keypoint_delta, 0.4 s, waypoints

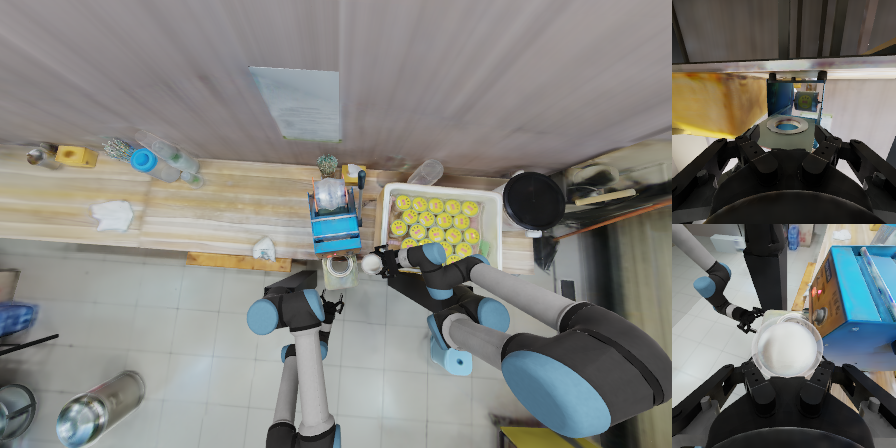R 160 942 -37, -62 77 -15, -23 0 97, 72. L -25 1175 -203, 25 -6 97, -97 0 25, 85. Camera 1280, -1 99 15, 100 1 0

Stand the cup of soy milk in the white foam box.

R629503552530500478492499454 L500500496504500499496500501
